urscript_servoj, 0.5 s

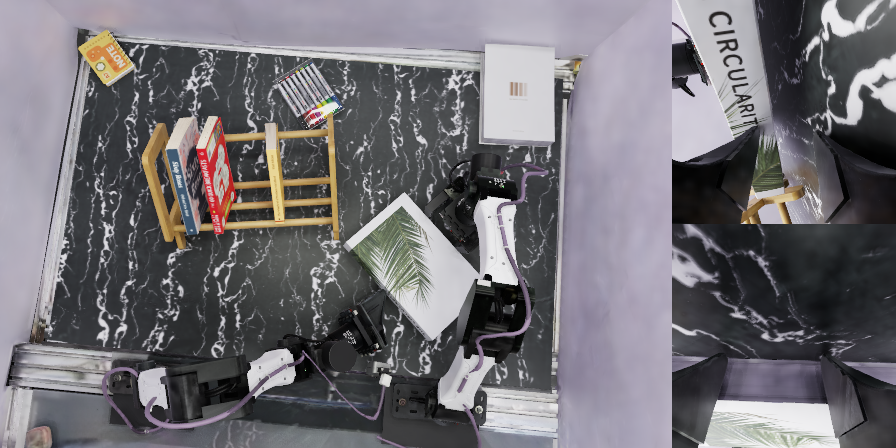R joints -4 127 94 -62 -6 40, 373 -289 13, -7 10 -99, -69 -72 -3, 81. L joints -76 122 51 45 -19 82, 210 -154 30, 53 -74 -41, -23 34 -91, 48. Camera 212 -69 1231, 13 1 -99, 8 -100 0
servoj([-0.0656, 2.2129, 1.6455, -1.0828, -0.1059, 0.6965]) # right
rq_move(33) # right
servoj([-1.3209, 2.1279, 0.8976, 0.7868, -0.3399, 1.4270]) # left
rq_move(123) # left

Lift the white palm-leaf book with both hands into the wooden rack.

servoj([-0.0475, 2.2389, 1.6144, -1.0910, -0.1311, 0.6945]) # right
rq_move(35) # right
servoj([-1.2933, 2.2483, 0.8858, 1.1475, -0.3425, 1.5029]) # left
rq_move(55) # left
